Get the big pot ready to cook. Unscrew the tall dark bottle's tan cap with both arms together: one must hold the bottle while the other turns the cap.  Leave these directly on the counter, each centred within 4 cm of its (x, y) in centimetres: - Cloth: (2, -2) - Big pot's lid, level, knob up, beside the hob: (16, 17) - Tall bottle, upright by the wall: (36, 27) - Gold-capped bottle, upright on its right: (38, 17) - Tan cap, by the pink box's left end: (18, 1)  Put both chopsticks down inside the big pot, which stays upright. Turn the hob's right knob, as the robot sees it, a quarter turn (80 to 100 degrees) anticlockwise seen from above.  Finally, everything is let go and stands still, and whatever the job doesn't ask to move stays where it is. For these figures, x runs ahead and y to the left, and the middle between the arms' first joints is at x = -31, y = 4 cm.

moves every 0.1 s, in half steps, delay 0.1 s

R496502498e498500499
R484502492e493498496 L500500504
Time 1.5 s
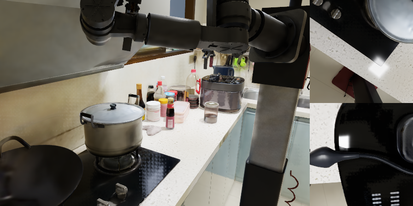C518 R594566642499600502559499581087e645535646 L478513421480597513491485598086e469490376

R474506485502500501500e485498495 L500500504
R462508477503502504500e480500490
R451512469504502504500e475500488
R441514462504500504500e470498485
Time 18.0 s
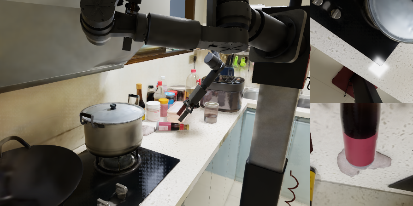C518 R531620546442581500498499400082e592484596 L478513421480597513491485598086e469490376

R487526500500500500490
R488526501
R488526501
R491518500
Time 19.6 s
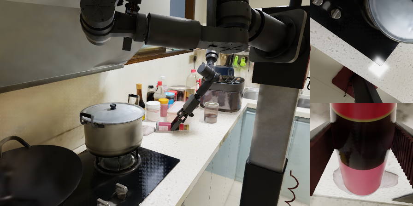C518 R524634546442581500498499400049e591495593 L478513421480597513491485598086e469490376

R502488501
R503476499
R504472500
R500470500
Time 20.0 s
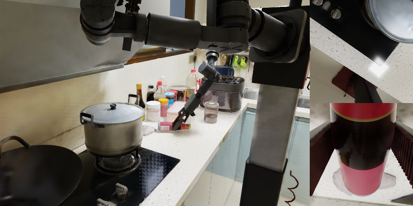C518 R526632546443582500499499400049e591493593 L478513421480597513491485598086e469490376

R500470500
R500470500
R500468500
R500470500
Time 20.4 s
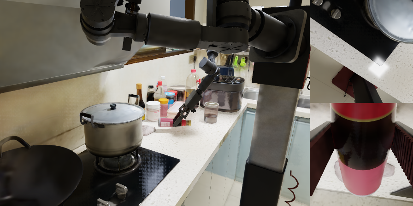C518 R527626546443582500498499400049e591488594 L478513421480597513491485598086e469490376

R500482500
R499494502
hold
hold
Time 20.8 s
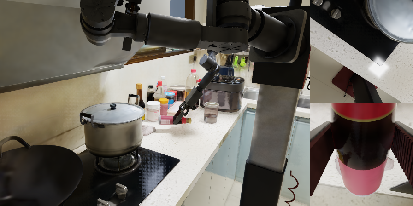C518 R527624546443582500498499400049e591486594 L478513421480597513491485598086e469490376

hold
R495498497e501500498
R491496491495504502490e499504497
R485494481489510504490e498506499
R479490471487512504490e499512497
R471488463479516505490e498514499
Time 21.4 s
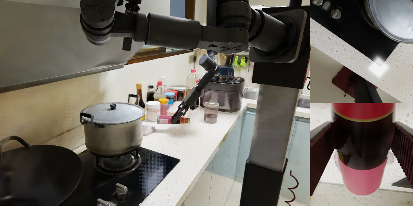C518 R524622543441581499492492401049e591487594 L478513421480597513491485598086e469490376

R463484457475520505490e499518497
R456480454472522506490e499520497
R451478451468528506490e500524496
R449474450465530507490e500526496
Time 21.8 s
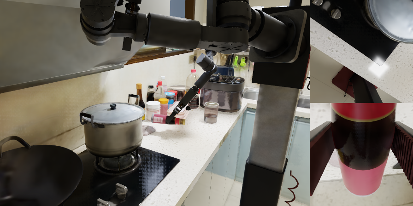C518 R514618534436577494474471408049e591491594 L478513421480597513491485598086e469490376

R444470450461532507490e500528496
R439468452457534505490e500530496
R436466457454538506490e501532494
R436464462453540505490e502534492
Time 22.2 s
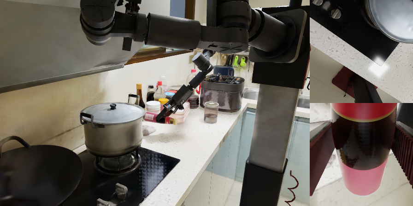C518 R502611525430571488454443432049e591497593 L478513421480597513491485598086e469490376

R436462468453540505490e502534492
R431462477449542504490e502534492
R433464487447544503490e504534493
R434466498447546503490e504534491
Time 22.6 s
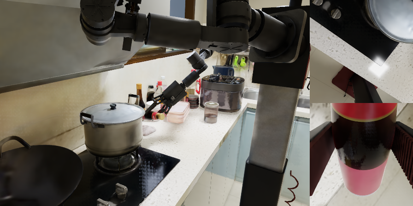C518 R487603520424564487440423477049e592504591 L478513421480597513491485598086e469490376

R434470507447546503490e504534491
R437474515447544503490e504534491
R441480524447544503490e506534492
R445486533448546501490e507534490
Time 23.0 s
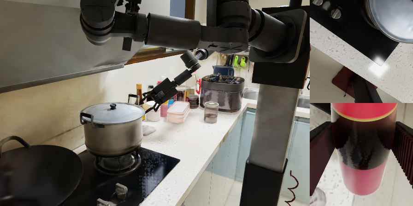C518 R474597523419557490443424530049e593510589 L478513421480597513491485598086e469490376

R451492540449546499490e507532490
R454496547451544500490e506530492
R461504552453542501490e508528493
R468510555453542501490e508526493
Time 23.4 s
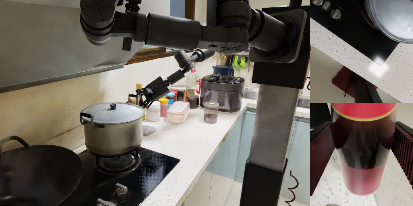C518 R464596533416554497461444573049e594517587 L478513421480597513491485598086e469490376

R473514558457540501490e506526492
R478518558460538500490e507524490
R484524555462536499490e507522490
R489526553467534499490e506520492
